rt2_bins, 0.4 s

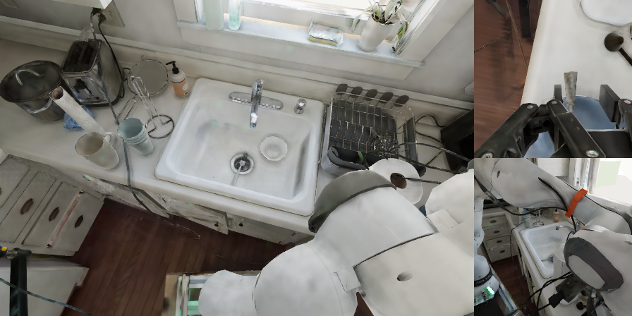R 187 -545 150, 4 25 -97, 100 -7 2, 40. Camera 103 36 809, 45 -3 -89, -4 -100 1

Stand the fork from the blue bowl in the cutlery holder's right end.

0 128 128 128 128 127 128 132
